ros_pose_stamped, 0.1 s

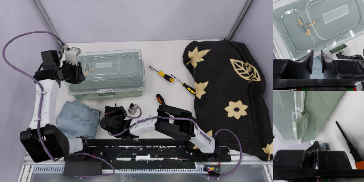R 232 199 75, 92 24 -32, -23 -32 -92, 0. L 326 313 228, 66 -31 -69, -34 -93 9, 21. Camera -175 10 948, 50 4 -86, 1 -100 -4
right_pose: {position: {x: 0.2316, y: 0.1990, z: 0.0752}, orientation: {x: -0.699, y: 0.411, z: -0.412, w: 0.415}}
right_gripper: {position: 0.0000}
left_pose: {position: {x: 0.3261, y: 0.3127, z: 0.2281}, orientation: {x: 0.907, y: -0.145, z: 0.380, w: 0.108}}
left_gripper: {position: 0.0207}

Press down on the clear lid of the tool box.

right_pose: {position: {x: 0.2304, y: 0.1986, z: 0.0640}, orientation: {x: -0.700, y: 0.413, z: -0.416, w: 0.408}}
left_pose: {position: {x: 0.3379, y: 0.3161, z: 0.2442}, orientation: {x: 0.886, y: -0.166, z: 0.424, w: 0.084}}
left_gripper: {position: 0.0205}
